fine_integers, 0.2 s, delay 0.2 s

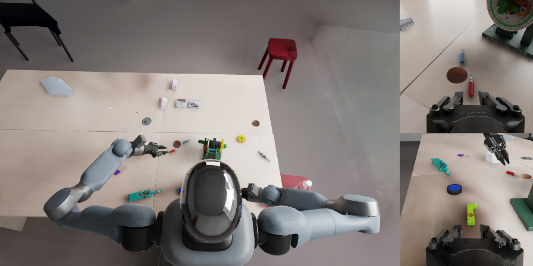R 263 -70 31, 23 83 -51, 97 -26 1, 32. L 493 218 44, 34 -63 -70, -88 -48 0, 29. Camera -116 27 1247, 52 0 -85, 2 -100 1
26291,-6958,3054,-18284,-14130,-10514,3178,49289,21830,4442,22185,-13236,9276,2896

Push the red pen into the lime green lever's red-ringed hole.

26271,-6951,3042,-18291,-14124,-10514,3136,49095,22075,4115,22214,-13252,9188,2998
